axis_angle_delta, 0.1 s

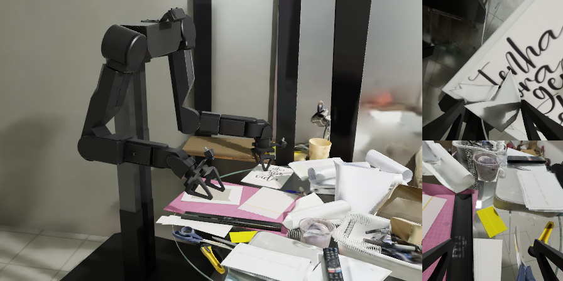R 474 -273 132, 85 -10 -51, -2 -99 16, 99. L 476 258 17, 0 1 -100, 64 -77 -1, 68. Base. Camera 990 -1550 813, -36 87 -34, 92 38 0

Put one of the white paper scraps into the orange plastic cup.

right position: 0.0 0.0 0.0; gripper: 9.9
left position: 0.0 0.0 0.0; rotation: -0.16 0.62 -0.77 0.2; gripper: 6.2
base: 0.0 0.0 0.0
